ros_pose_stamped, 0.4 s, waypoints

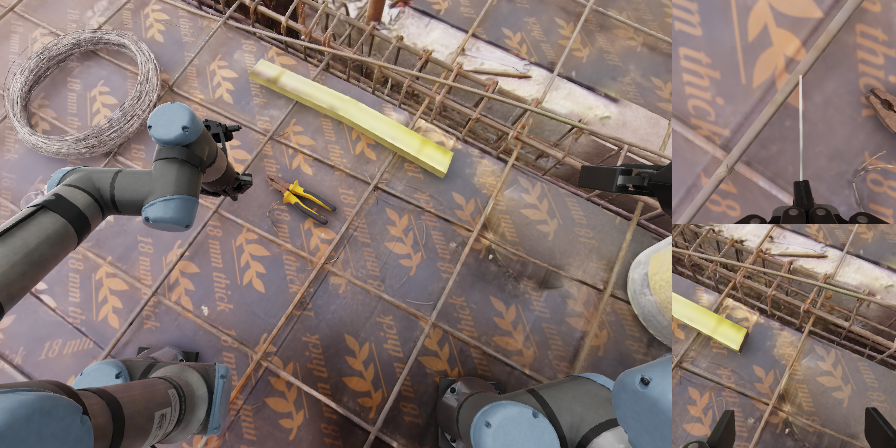R 375 -404 428, 49 0 -87, 1 -100 1, 88. L 430 231 90, 1 0 -100, 22 -98 1, 1. Camera 141 -62 877, 29 5 -96, 9 -100 -3
right_pose: {position: {x: 0.3755, y: -0.4045, z: 0.4284}, orientation: {x: 0.967, y: 0.005, z: 0.255, w: 0.004}}
right_gripper: {position: 0.0876}
left_pose: {position: {x: 0.4302, y: 0.2307, z: 0.0902}, orientation: {x: 0.994, y: 0.110, z: 0.006, w: 0.002}}
left_gripper: {position: 0.0010}

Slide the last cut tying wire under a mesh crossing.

left_pose: {position: {x: 0.3197, y: 0.2584, z: 0.0508}, orientation: {x: 0.984, y: 0.180, z: -0.001, w: 0.001}}
left_gripper: {position: 0.0002}
